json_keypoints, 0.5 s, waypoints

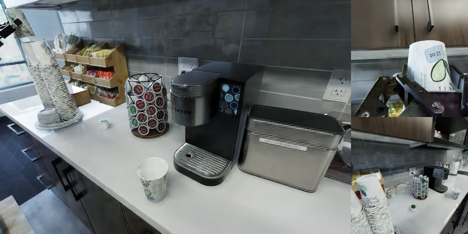R 455 554 509, 84 -9 53, -6 -100 -8, 71. Camera 172 -549 463, 70 54 -47, 60 -80 -3
{"arm": {"points": [353.8, 564.7, 444.7, 457.4, 598.9, 512.3, 451.9, 508.1, 505.1]}}

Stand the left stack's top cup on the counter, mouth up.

{"arm": {"points": [413.6, 427.5, 483.5, 494.4, 454.5, 579.6, 518.0, 376.3, 538.1]}}
